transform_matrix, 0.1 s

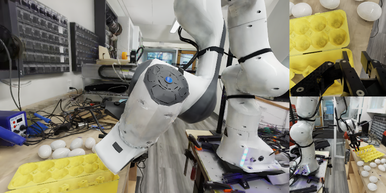R 456 180 90, 33 -52 -79, -93 -30 -18, 28. Camera 368 566 383, 5 -98 -21, -100 -6 5
matrix: 0.143 -0.935 0.325 0.456 -0.798 -0.303 -0.521 0.180 0.586 -0.185 -0.789 0.090; gripper: 0.028

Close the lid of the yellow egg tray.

matrix: 0.138 -0.936 0.323 0.458 -0.800 -0.298 -0.521 0.182 0.584 -0.187 -0.790 0.090
